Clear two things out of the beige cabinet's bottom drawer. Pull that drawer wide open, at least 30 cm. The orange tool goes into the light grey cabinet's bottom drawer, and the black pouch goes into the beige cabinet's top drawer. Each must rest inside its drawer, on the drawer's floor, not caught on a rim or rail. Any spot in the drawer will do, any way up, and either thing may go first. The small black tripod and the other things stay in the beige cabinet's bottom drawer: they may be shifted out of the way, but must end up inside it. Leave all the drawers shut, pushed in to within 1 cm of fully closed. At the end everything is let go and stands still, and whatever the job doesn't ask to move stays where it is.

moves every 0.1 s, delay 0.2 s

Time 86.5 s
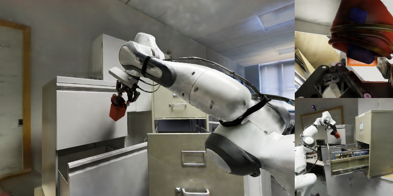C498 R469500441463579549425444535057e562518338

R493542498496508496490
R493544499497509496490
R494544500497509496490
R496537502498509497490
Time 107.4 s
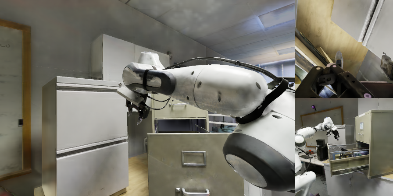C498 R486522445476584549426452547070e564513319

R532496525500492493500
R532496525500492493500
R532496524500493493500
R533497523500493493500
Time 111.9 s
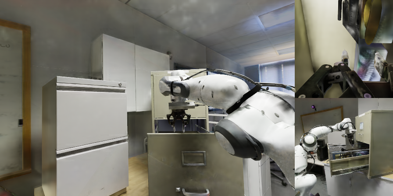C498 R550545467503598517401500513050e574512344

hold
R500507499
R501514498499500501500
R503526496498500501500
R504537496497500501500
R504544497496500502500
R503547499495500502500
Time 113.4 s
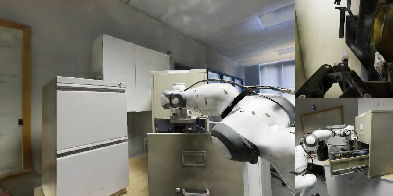C498 R551569464501600502401501513050e571515346

R497515501
R495514501
R494514500
R494515500
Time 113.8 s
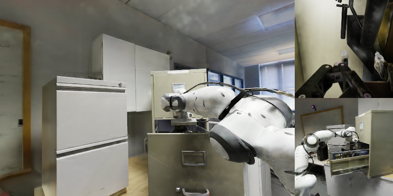C498 R552572465501600500401501514050e571516348

R495515500
R496512501
R495510501
R495508502
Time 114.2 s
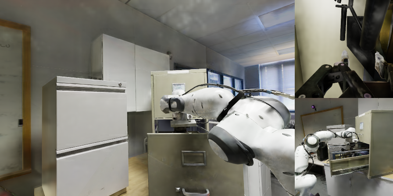C498 R552574464502600499401502514050e570516348

R496507502
R496507502501500502460
R496507502501500502460
R496506502501499502460
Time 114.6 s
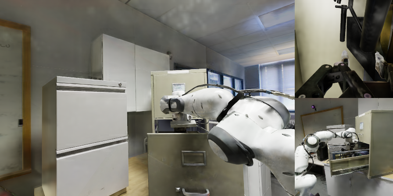C498 R552575464502600498401502514049e570517348

R498503501500500502462
R499500500500500502472
R500498500500500502481
R500498500500500501485
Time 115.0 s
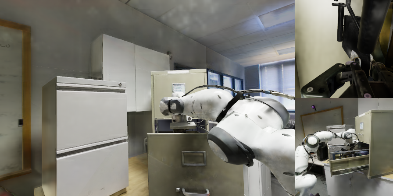C498 R551577465501600499401501513017e570517348

R500498499500500501486
R500498499500500501487
R500498500500500500487
hold
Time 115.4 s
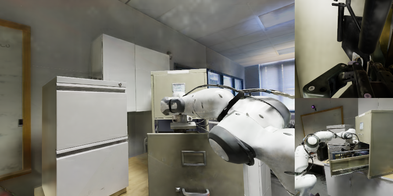C498 R551577465499600499401500513013e570516348

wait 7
R501497501
R501494502
R502491505501500499490
R502488508502500499490
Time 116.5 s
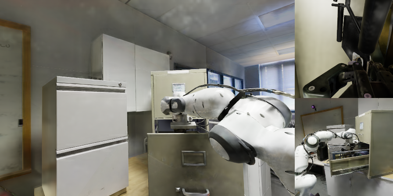C498 R551576465499600499401499513013e571516348

R504488515506500498490
R505489522510500497490
R507489527514500497490
R508489528516500496490
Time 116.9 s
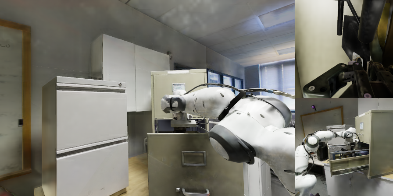C498 R551573468499600503401498513013e571516348

R510483520515500496490
R510478512514500496490
R511469504512500497490
R510461498511500498490
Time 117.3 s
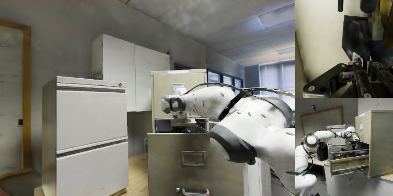C498 R553567478502598520401500513013e571515346

R509454494509500499490
R508450493508500500490
R506447494508500500490
R505443495508501500490
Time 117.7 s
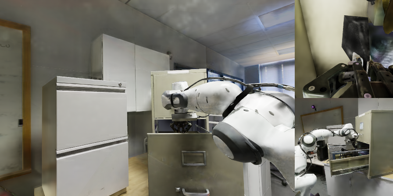C498 R556556478505596529401501513013e571513341

R501438493510501500490
R498435490510501499490
R494432486512501499490
R492431483513502498490
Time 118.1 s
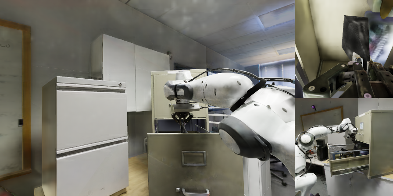C498 R558536478505592540401500512013e574509337

R491430481514502498490
R491429482515502498490
R493450487511501499490
R497470492507501500490
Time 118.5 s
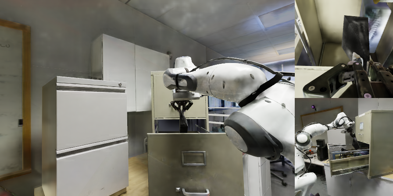C498 R555516474507585552401501512013e576507332

R499488496504502500490
R501495498
R500497498
R499497498
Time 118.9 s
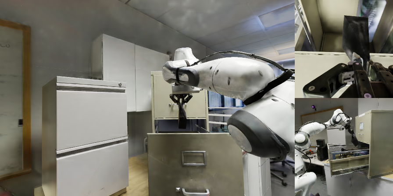C498 R554509473507583556401500512013e576507330

R499499498
hold
hold
hold
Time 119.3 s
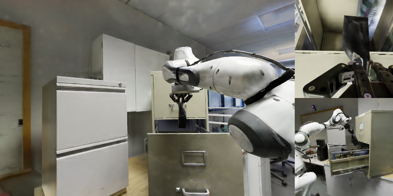C498 R554508472507582557401500513013e576507329

hold
hold
hold
hold
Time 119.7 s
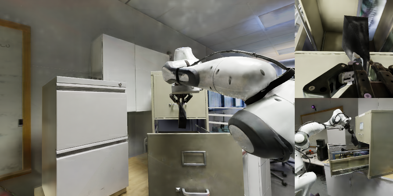C498 R554508472508582557401500513013e575507328

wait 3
R489498496500495500490
R478496491500491500490
R464495486501486500490
R456494482501482501490
R453494480501480501490
R464497485499483502490
